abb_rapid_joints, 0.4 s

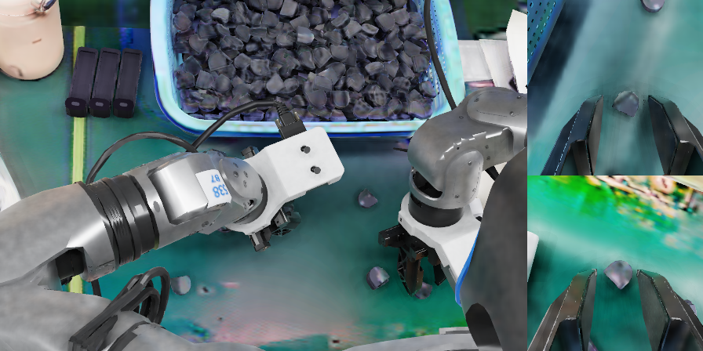R joints -81 -36 98 15 -4 -58 71, 145 -103 15, -47 -19 -86, -34 94 -1, 28. L joints -53 59 -64 -24 -56 46 -2, 228 35 17, 20 -55 -81, -93 -35 1, 33. Camera -4 201 718, 34 -19 -92, -6 -98 18
T_ROB_R: MoveAbsJ [-80.8,-36.2,98.4,15.0,-4.2,-57.9,71.4], vmax, fine, tool0;
T_ROB_R: g_MoveTo 28.1;
T_ROB_L: MoveAbsJ [-53.3,59.2,-63.9,-24.3,-56.3,46.4,-2.0], vmax, fine, tool0;
T_ROB_L: g_MoveTo 32.8;

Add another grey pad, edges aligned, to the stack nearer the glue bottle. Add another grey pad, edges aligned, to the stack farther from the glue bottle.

T_ROB_R: MoveAbsJ [-79.9,-35.6,98.0,16.5,-5.3,-59.0,70.4], vmax, fine, tool0;
T_ROB_R: g_MoveTo 26.9;
T_ROB_L: MoveAbsJ [-52.5,58.7,-64.8,-23.2,-55.0,45.5,-2.3], vmax, fine, tool0;
T_ROB_L: g_MoveTo 34.2;
